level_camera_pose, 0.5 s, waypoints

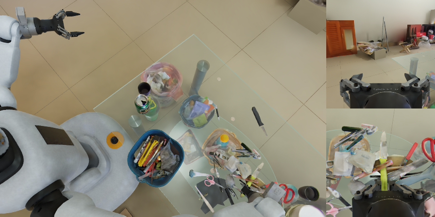R 362 989 -74, 16 97 18, 77 0 -64, 17. L -370 836 650, 92 26 28, 29 0 -96, 102. Camera 1016, 0 96 28, 100 0 0
R591747232516597518577500436017 L407709413592526528529500404102

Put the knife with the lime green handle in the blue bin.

R589744229516597518577500436004
